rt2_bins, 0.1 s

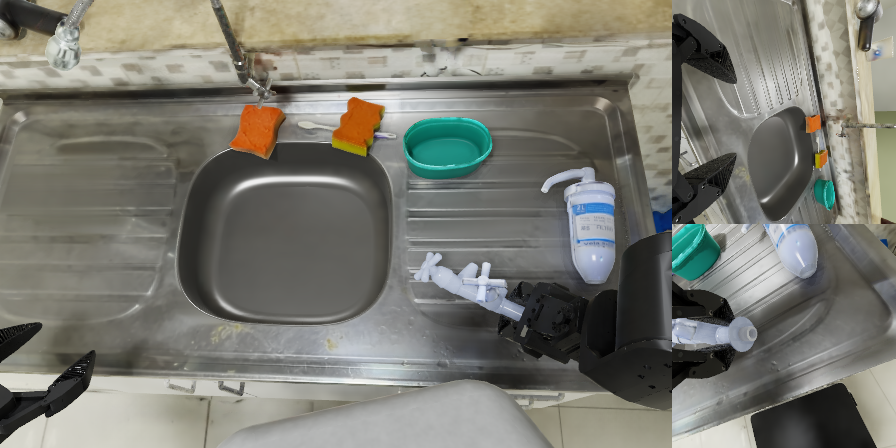R 335 -172 62, 33 15 -93, -88 41 -24, 24. L 268 444 140, 76 -32 -57, -37 -93 3, 92. Camera 145 -8 852, 38 11 -92, 4 -99 -10

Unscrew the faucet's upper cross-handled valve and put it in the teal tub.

0 128 128 128 128 128 128 255 128 128 128 128 128 128 0
